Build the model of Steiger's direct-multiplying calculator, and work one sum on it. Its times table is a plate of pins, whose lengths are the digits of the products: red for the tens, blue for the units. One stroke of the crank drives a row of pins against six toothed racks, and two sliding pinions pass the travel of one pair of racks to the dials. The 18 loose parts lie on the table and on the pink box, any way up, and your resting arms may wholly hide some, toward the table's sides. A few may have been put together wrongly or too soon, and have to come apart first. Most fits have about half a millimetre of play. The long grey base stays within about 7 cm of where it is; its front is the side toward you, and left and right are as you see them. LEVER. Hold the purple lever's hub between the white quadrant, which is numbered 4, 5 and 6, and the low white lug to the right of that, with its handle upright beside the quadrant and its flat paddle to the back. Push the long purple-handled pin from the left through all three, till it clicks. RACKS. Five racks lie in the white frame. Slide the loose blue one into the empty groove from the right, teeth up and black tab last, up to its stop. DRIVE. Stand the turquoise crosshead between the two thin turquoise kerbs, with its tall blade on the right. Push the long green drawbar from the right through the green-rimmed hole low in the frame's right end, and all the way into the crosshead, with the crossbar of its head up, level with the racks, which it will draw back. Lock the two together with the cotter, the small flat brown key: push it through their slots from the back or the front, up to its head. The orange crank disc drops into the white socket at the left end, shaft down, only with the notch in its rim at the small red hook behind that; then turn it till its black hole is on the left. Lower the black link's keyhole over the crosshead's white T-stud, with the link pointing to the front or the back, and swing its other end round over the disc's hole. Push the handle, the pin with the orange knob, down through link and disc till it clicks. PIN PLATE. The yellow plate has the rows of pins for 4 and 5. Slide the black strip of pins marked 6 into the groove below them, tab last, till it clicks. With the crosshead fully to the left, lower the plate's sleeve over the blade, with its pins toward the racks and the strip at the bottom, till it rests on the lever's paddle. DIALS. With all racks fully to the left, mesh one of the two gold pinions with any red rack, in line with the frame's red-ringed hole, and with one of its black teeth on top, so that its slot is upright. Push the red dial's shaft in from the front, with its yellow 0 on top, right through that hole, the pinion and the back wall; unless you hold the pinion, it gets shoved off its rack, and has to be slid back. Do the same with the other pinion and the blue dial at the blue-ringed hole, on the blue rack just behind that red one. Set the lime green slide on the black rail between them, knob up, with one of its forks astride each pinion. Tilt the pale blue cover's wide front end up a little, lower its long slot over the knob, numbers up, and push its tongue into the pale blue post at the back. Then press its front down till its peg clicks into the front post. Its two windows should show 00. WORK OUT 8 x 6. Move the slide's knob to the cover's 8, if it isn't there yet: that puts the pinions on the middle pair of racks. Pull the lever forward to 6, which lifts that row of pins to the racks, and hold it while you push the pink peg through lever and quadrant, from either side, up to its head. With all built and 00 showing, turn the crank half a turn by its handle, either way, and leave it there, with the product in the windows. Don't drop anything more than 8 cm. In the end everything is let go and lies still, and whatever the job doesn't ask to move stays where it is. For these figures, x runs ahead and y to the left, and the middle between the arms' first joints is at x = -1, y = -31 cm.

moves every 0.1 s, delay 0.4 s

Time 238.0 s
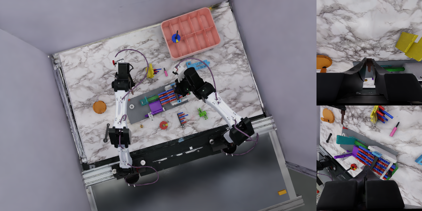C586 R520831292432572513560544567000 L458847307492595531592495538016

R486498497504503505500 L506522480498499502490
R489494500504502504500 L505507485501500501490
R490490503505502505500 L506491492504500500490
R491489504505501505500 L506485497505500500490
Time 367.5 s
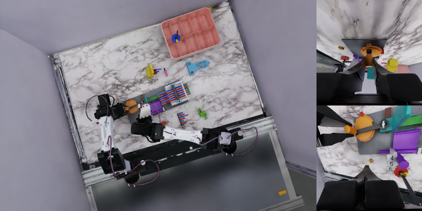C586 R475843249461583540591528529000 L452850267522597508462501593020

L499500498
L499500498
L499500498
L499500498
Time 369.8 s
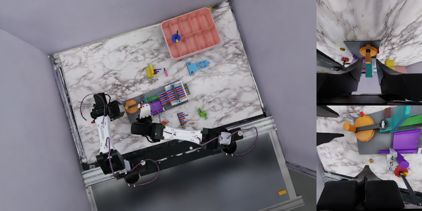C586 R475843249461583540591528529000 L446845267515599506462500593039

L510484504505500494500
L509487504504500495500
L506493502502500496500
L504498502
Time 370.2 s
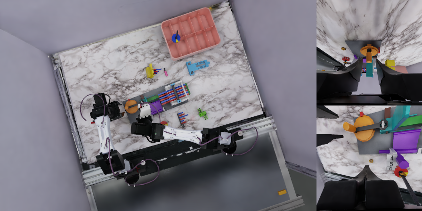C586 R475843249461583540591528529000 L446844266517598505463501593039

L502502500
L500503500
L500503500
L499503500
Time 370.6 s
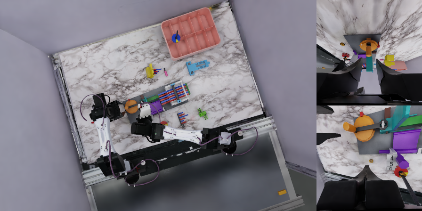C586 R475843249461583540591528529000 L448840267520597509463499593039

L499503500
L499503500
L499503500
L499503500
L499503500
L499503500
L499503497495499507467
L499503495491497513467
L501500497490497519471
L505495500491497522495
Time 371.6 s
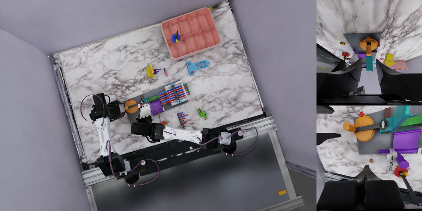C586 R475843249461583540591528529000 L449840267521597510463499593039

L506498503493498519500
L504504503496498516500
L501510500496498510500
L499513497496499506500
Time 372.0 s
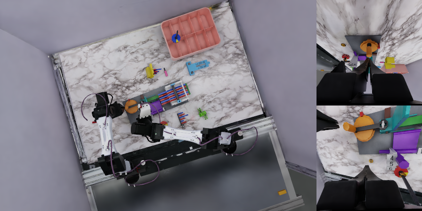C586 R475843249461583540591528529000 L449839267512599505463500593000

L498511496497499503500
L498509497498499503500
L499507497
L499507497
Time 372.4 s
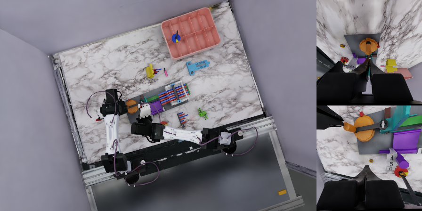C586 R475843249461583540591528529000 L452839269499600501463498593000

L499507497
L500507496
L500506496
L500504498
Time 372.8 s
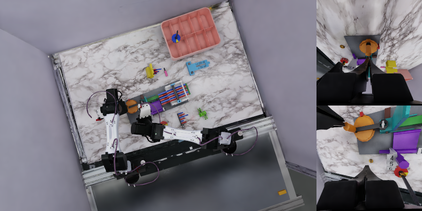C586 R475843249461583540591528529000 L452840269498600501463499593000

hold
hold
hold
hold
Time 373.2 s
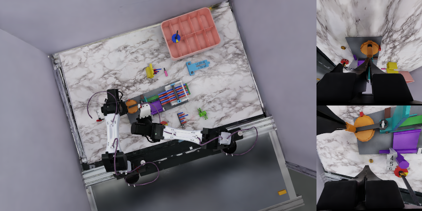C586 R475843249461583540591528529000 L452841268497600498463500593000

hold
L500502501
L500505502501500499500
L500508501
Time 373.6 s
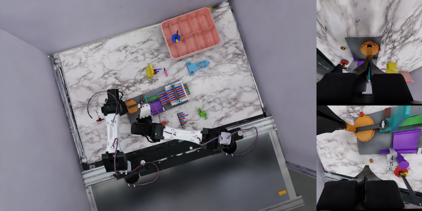C586 R475843249461583540591528529000 L452842268496600499462500593000

L500511500500500500500
L500510499499500500500
L500508499
L500507498
L500507498
L500507498
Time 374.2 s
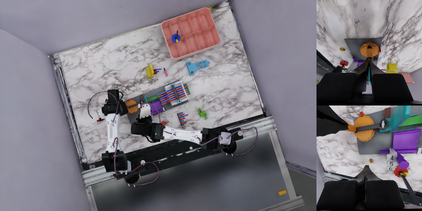C586 R475843249461583540591528529000 L452844268496600499462499593000

L500507498
L500507498
L500507498
L500507498
L500507498
L500507498
L500507498
L500507498
L500507498
L500507498
L501502496498500499500
L501498495
L502489495
L502480496
L502477499
L501474503501500500500
L501480503
L501487500
L501490498
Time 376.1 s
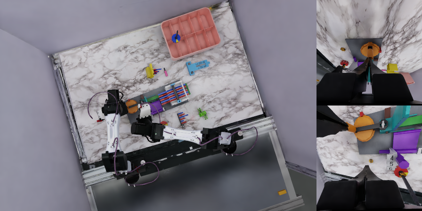C586 R475843249461583540591528529000 L452843267496600498462500593000

L501490500
L501491501
L501490501
L500492501
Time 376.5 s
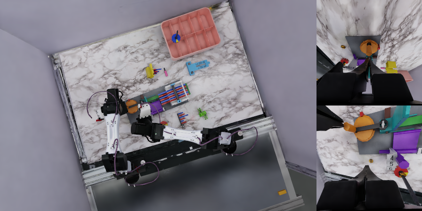C586 R475843249461583540591528529000 L452839268496600499462499593000

L500494500
L500497499
L500498500
hold
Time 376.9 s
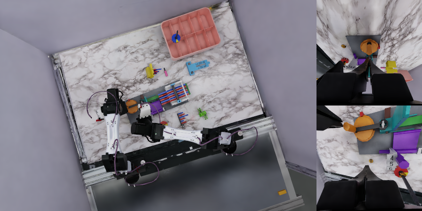C586 R475843249461583540591528529000 L452838269496600499462499593000

hold
hold
L499502502502500500500
L498505504
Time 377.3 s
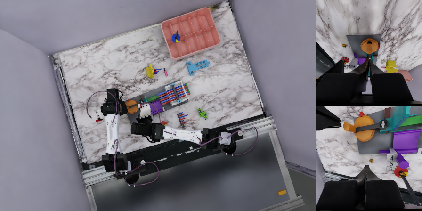C586 R475843249461583540591528529000 L452837268496600499462500593000

L497509504
L497514504
L497518502
L496523499
L496524496498500500500
L496524495
L497522495497500501500
L497523494496500501500
L497520495496501501500
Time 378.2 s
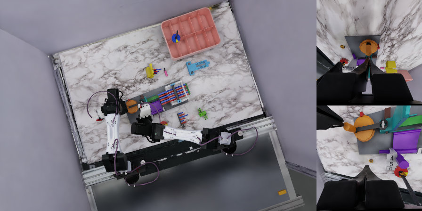C586 R475843249461583540591528529000 L452840269496600500462499593000

L496521494496500501500
L497520494496500500500
L497519494496500500500
L497517495496500500500
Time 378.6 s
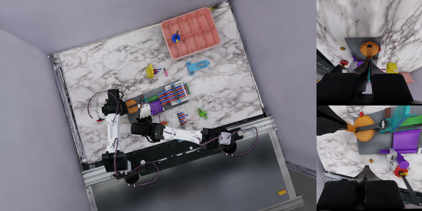C586 R475843249461583540591528529000 L452842268496600499462499593000

L497517495496500500500
L497517495496500500500
L497517495496500500500
L498515496497501500500
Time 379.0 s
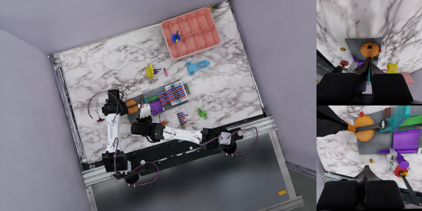C586 R475843249461583540591528529000 L452843268496600499462500593000

L499515495496501500500
L499513496497500500500
L499511496497501500500
L499511496497501500500
L500511496497501500500
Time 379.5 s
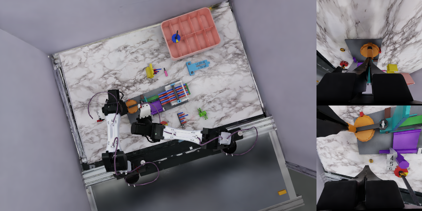C586 R475843249461583540591528529000 L451844268495600498462500593000

L499511496497501500500
L499511496497500500500
L499511496497500500500
L499511496497500500500
L499511496497500500500
L499511496497501500500
L499511496497500500500
L501505497
L503499497498501500500
L501488495
L497478494
L495473496500500501500
L494470499503500501500
L495474501504500501500
L496478500503500501500
L497479500503501501500
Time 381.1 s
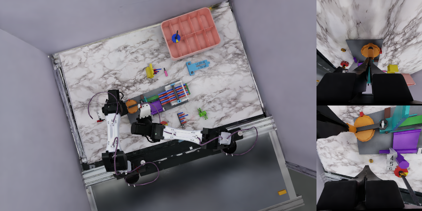C586 R475843249461583540591528529000 L452843267496600497462501593000

L497479501504501501500
L497481501504501501500
L497481501504501500500
L498483501504500500500
